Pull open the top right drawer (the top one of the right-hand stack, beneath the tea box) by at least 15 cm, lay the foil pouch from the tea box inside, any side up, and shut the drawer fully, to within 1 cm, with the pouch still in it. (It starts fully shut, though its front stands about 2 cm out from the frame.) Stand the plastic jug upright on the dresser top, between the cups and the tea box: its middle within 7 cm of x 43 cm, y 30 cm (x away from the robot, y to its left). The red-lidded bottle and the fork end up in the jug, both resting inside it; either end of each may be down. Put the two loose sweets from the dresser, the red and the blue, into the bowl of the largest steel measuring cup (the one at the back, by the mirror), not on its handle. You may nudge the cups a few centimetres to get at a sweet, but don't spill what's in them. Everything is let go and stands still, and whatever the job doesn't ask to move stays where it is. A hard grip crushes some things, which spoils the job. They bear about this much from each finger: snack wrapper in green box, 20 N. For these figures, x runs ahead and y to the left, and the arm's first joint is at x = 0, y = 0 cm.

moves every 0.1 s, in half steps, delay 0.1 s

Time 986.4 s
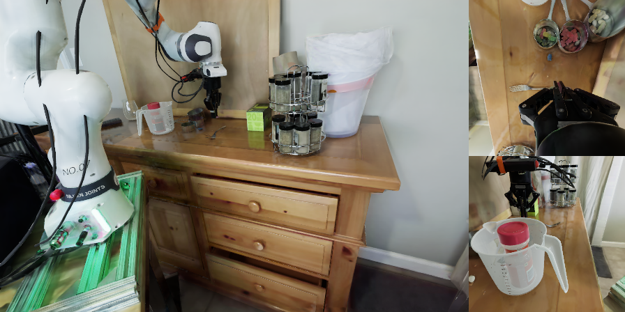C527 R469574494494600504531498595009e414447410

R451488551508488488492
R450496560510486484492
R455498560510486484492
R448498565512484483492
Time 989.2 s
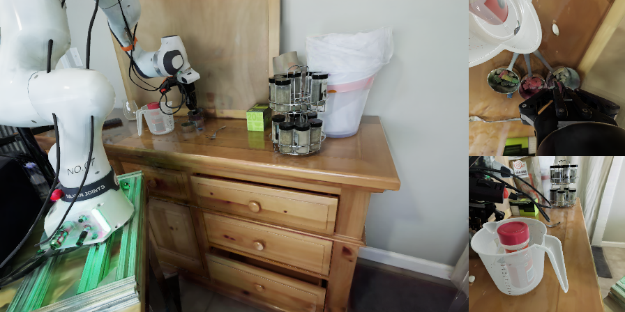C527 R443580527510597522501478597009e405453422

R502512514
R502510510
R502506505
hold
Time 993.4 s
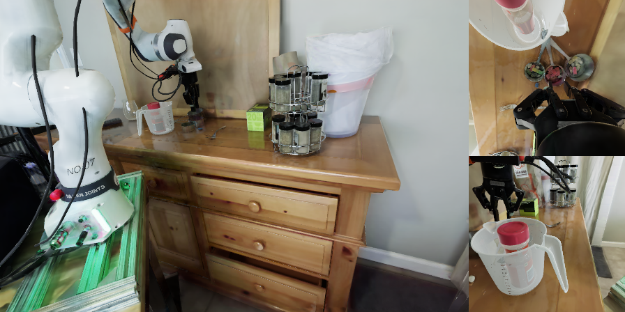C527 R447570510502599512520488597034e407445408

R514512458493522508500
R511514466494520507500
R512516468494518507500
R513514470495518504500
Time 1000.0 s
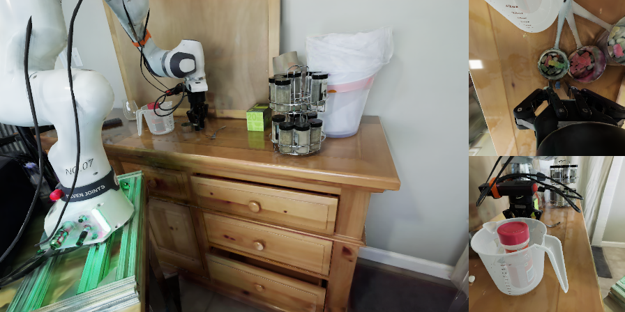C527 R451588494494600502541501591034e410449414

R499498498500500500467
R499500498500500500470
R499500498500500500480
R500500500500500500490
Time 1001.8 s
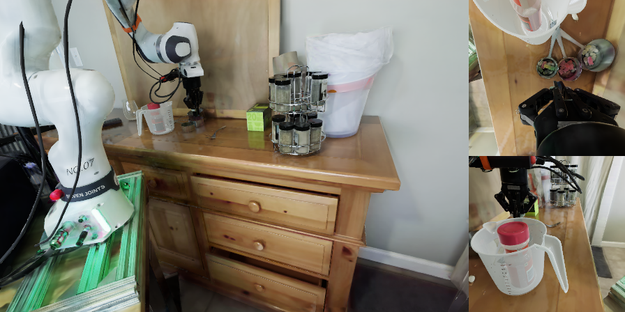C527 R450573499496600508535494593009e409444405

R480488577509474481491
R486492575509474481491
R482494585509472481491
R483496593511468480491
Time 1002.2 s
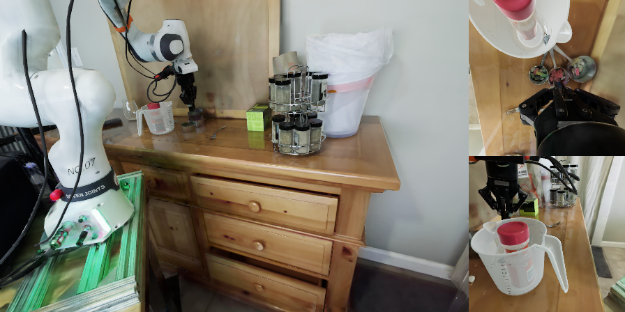C527 R444569507501599513525487596009e407444405

R489500586509472481491
R491512586507472481491
R493522587507474481491
R500524568504480485491
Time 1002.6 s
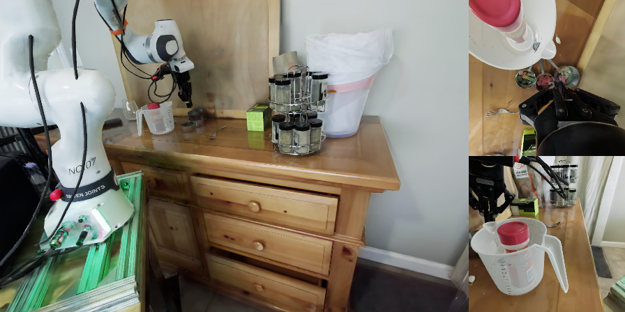C527 R440567519507597522509478597009e405445408

R507540554501486488491
R513550543499490492491
R515554537498492495491
R513552534498494496491
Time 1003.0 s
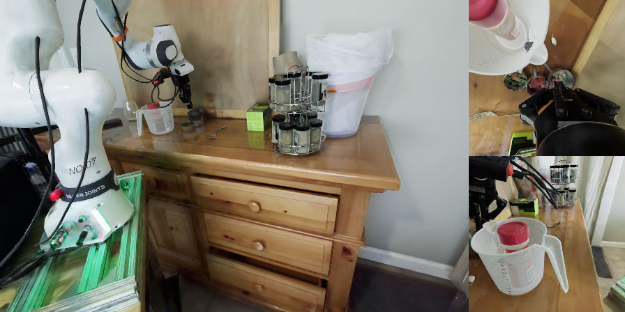C527 R439571524509597524502475597009e404448413

R512548532
R511542530
R511536528
R508534527
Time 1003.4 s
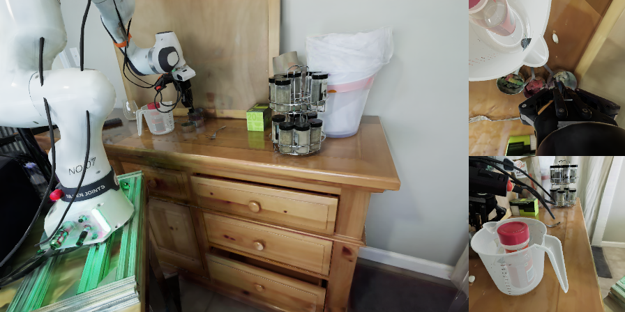C527 R440576525510597524501476597009e404450417

R508532527
R508534527
R509528525
R508524523
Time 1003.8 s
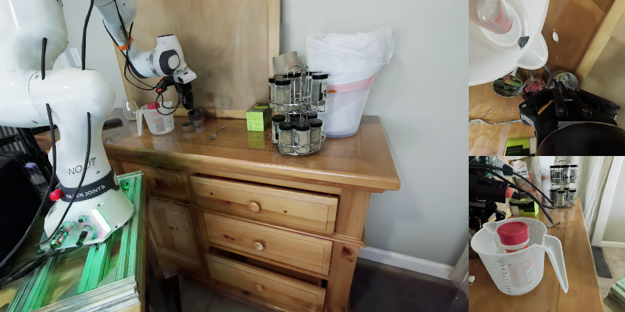C527 R440579526510596524501476597009e404451420

R507518521
R505516522
R505514520
R506514517
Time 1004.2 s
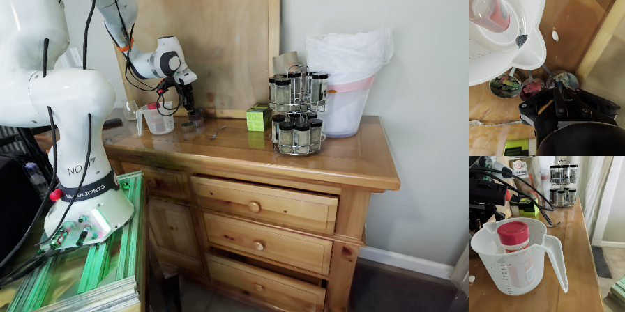C527 R440580527510596524501476597009e404452421

R505512511
R502508505
hold
hold
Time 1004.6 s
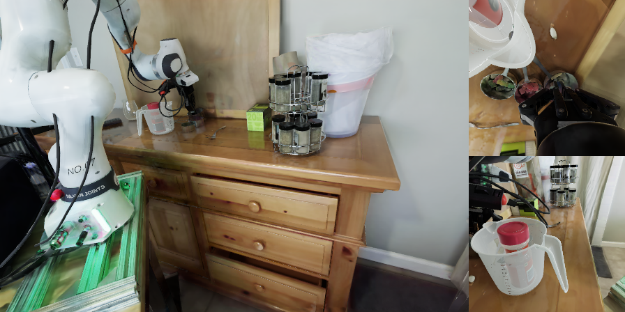C527 R441582529510597524500476597009e404454423

R497494497
R498494496
R498496495
R498496495
R498496495
R498496495
R498496495
R498496495
R498496495
R498496496
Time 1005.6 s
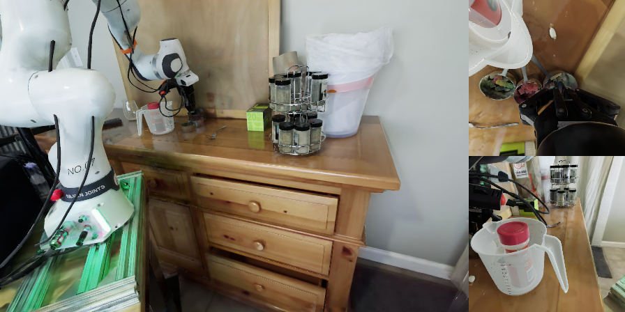C527 R441582530510597524500476597009e404454423

R498498496
R500500496
R500502496
R500502496
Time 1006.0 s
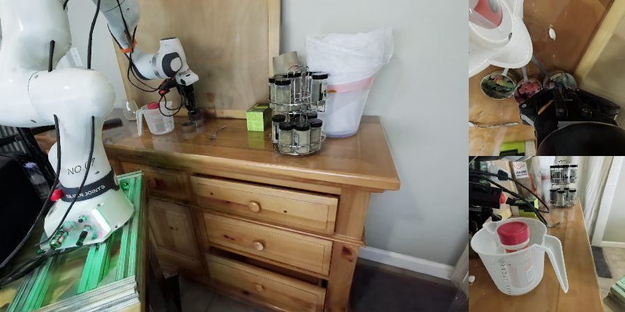C527 R441581529510597524500476597009e404454423

R500502496
hold
hold
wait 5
R501500502499500498514
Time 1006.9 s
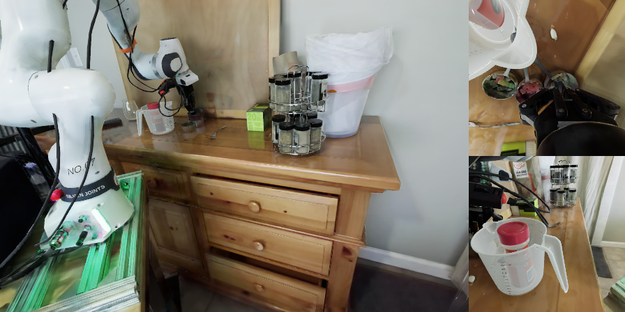C527 R441582529510597524500476597009e404454423

R501500502499500498514
R501500502499500498514
hold
hold
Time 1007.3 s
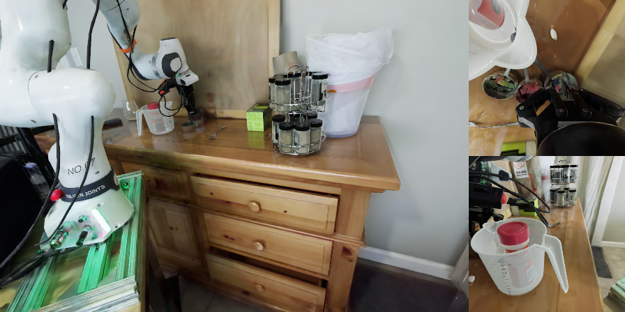C527 R441582529510597524500476597023e404454423

hold
hold
hold
hold
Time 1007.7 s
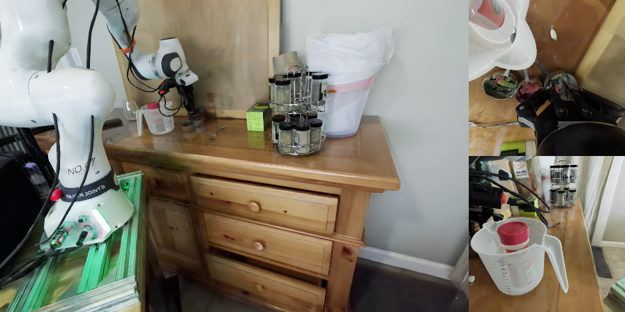C527 R441581529510597524500476597023e404454423

hold
hold
R498472495
R495442489
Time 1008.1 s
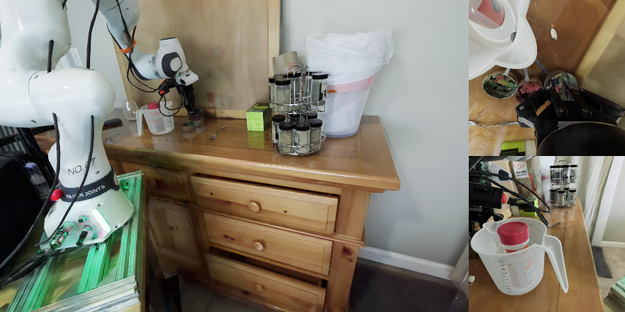C527 R441581529511597523499476597023e404453422

R498424472498494501522
R501416458498488501522
R511432433495474502519
R519452412492462501509
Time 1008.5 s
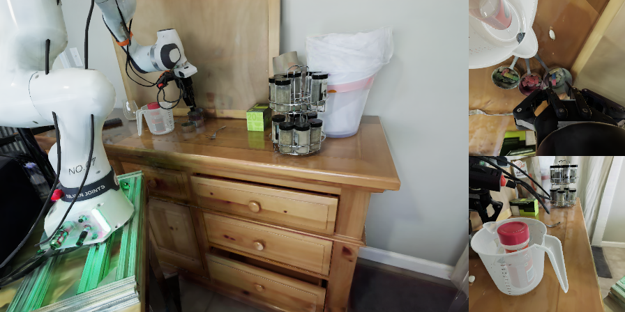C527 R442572527511597523497477597040e404450417

R527468400489454500500
R532476396489450500500
R534480395489446500500
R532480396489444500500
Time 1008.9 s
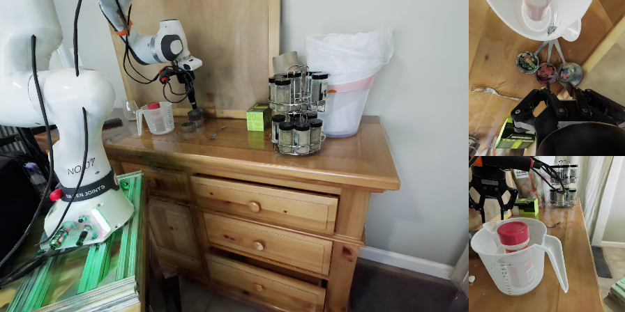C527 R447568515507598519478483596045e407445408

R530484396491444500500
R529486399491444500500
R528492402491444500500
R529496404491444500500
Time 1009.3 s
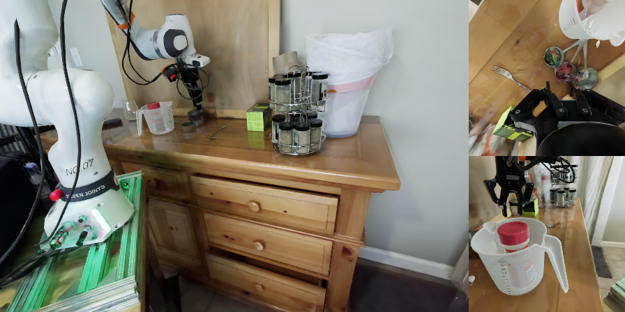C527 R453566501504599515454489588045e409442399

R531502405491444500500
R531506405491446500500
R532512406491446500500
R532514406491444500500
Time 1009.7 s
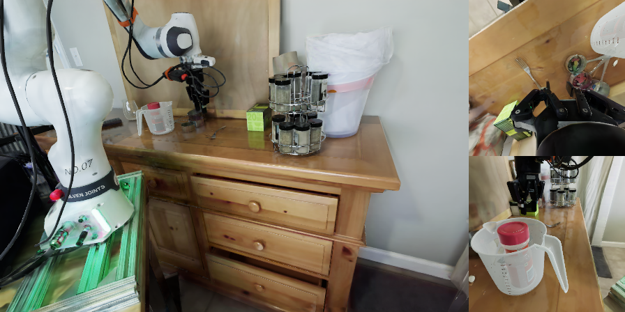C527 R458567489501600510435494576045e410441393

R531516413491448500500
R527514424494452501500
R522510437496460500500
R512504459498470501500
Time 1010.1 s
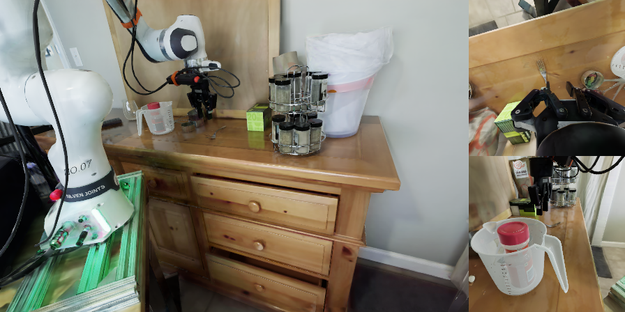C527 R464571475500600503418498557045e412440389

R509502467498476501500
R509500472500478500500
R512500473500478500500
R512500473500480500500
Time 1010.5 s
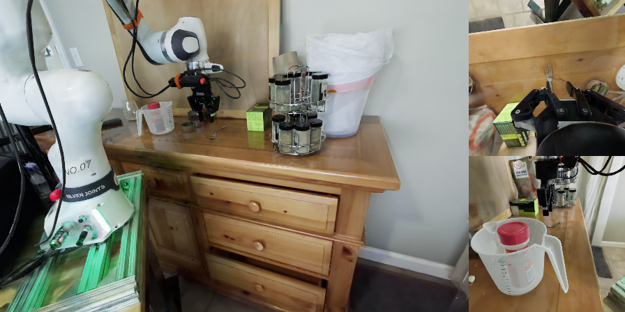C527 R465573470500600501412500548045e412440388

R511498475500482500500
R510498478501484502500
R509498481501484502500
R511498480501484502500
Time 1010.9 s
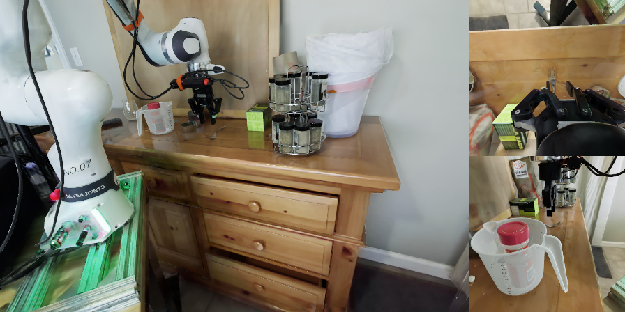C527 R467574467500600500409501542045e412440387

R509496485502488499500
R506494489503490501500
R504494494503492501500
R503492497503494501500
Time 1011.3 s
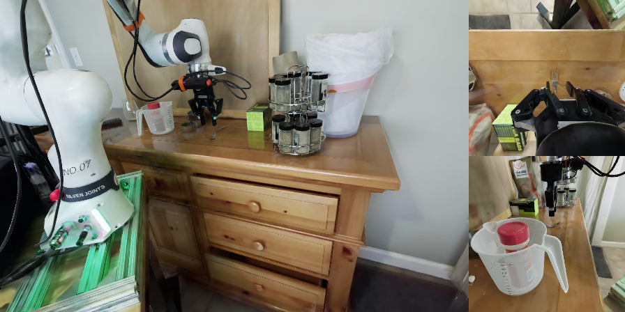C527 R468574465500600499408501538045e413440387

R503492497504494500500
R503492497504496500500
R501494497
R500496500
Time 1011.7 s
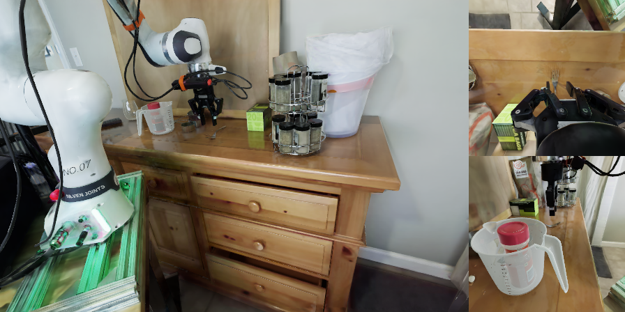C527 R468574464500600499407500537045e413440386

hold
R498500505
R498502505
R500502504
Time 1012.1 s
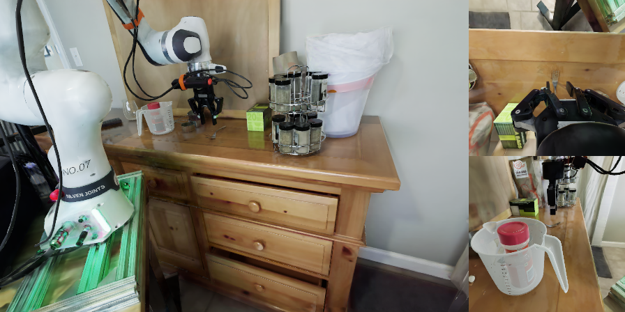C527 R468573464500600500407500536045e413439384

R502502504
hold
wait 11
R498518490
R493534479
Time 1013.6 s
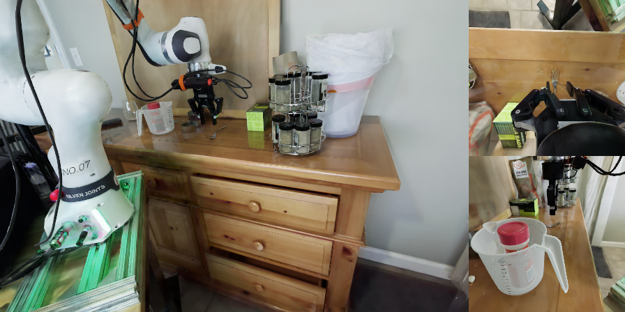C527 R468573464500600501407500536045e413440385

R493534479
R492540477
R494538481
R495532485
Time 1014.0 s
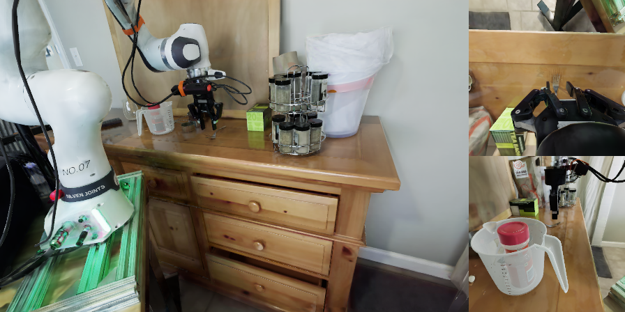C527 R467578462501600500407501537045e413440387

R495530489
R497526493
R498524495
R498522496
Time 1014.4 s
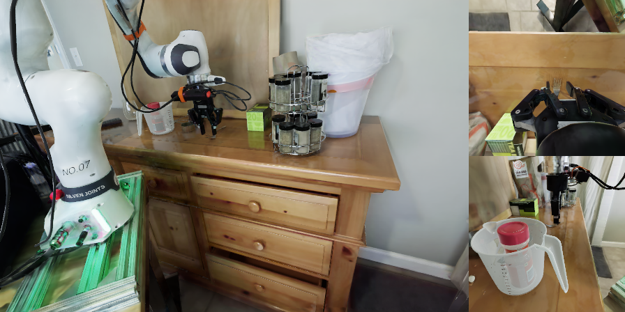C527 R467583461501600500407501538045e413440390

R498520496
R498520496
R497520497
R497516497
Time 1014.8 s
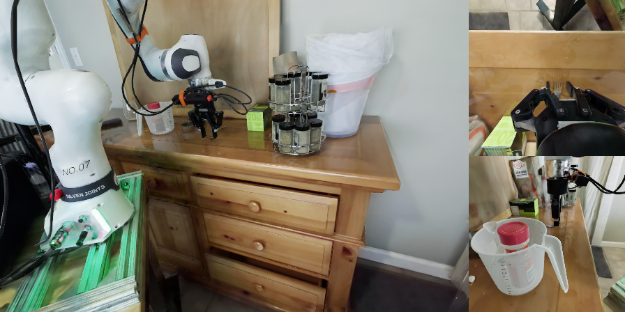C527 R467585460501600500407501538045e414441392

R496510500
R496506500
R494502501
R494500501
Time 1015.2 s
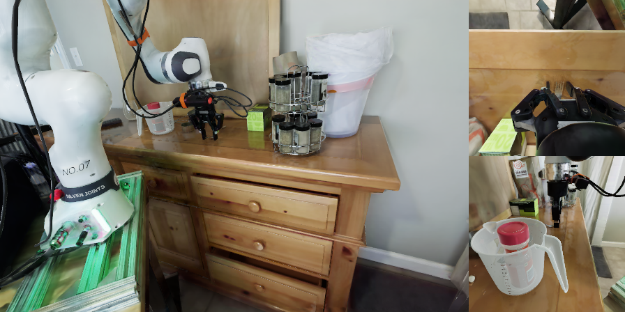C527 R467587460501600500407501538045e414441394

R494500501
R494500501
R496500500
R496498500
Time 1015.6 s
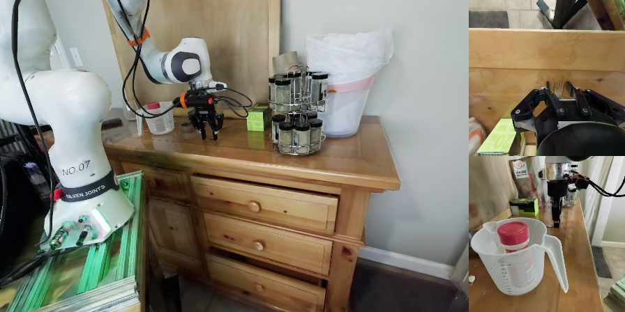C527 R467587460501600500407500537045e414441394

hold
hold
hold
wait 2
R502498499500498500460
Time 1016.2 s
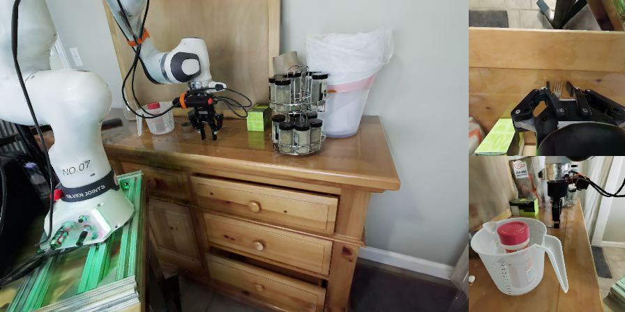C527 R467588460500600500407500536045e414441394

R500498500500498500460
R500498500500498500460
R500498500500500500469
R500498500500500500479
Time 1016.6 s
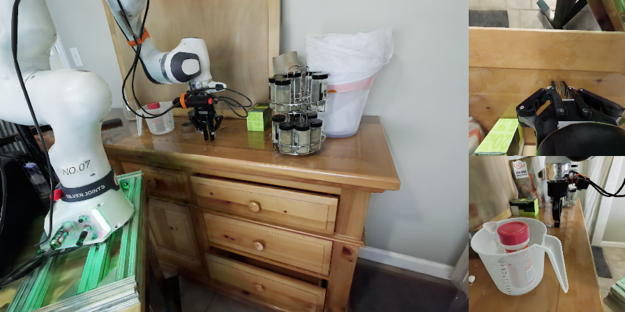C527 R467587460500600500407500536021e414441394

R499498498500500500480
R499498498500500500480
R499498498500500500480
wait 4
R500462500
R500424500498498501490
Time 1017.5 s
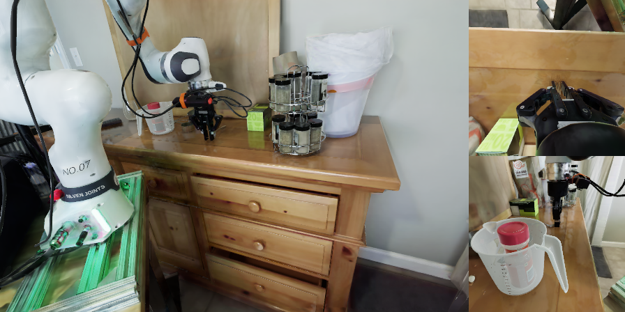C527 R466587460500600501407500536020e414441392

R493392503491496500490
R489372509487494499490
R480370518477488497490
R471378524468484497490
